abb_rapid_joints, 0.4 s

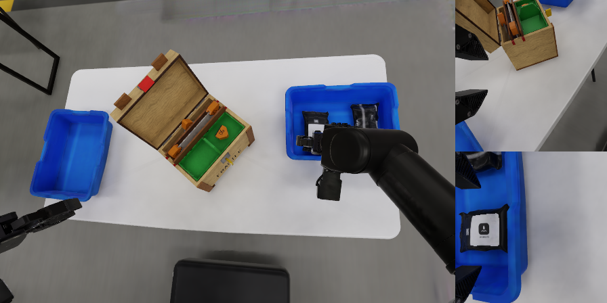R joints -82 -54 101 -79 60 -37 34, 523 -328 84, 34 -1 -94, 3 100 0, 94. L joints 65 59 67 -143 -23 -31 -54, 286 276 288, 42 -35 -84, -41 75 -52, 39. Camera 296 -199 855, 23 18 -96, 6 -98 -17
T_ROB_R: MoveAbsJ [-81.7,-53.6,101.1,-78.9,59.8,-37.0,34.0], vmax, fine, tool0;
T_ROB_R: g_MoveTo 94.4;
T_ROB_L: MoveAbsJ [65.2,59.4,66.6,-142.6,-22.7,-31.3,-53.7], vmax, fine, tool0;
T_ROB_L: g_MoveTo 38.9;

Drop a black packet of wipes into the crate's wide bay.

T_ROB_R: MoveAbsJ [-78.6,-47.8,101.8,-71.1,60.0,-34.0,32.0], vmax, fine, tool0;
T_ROB_R: g_MoveTo 94.1;
T_ROB_L: g_MoveTo 38.7;
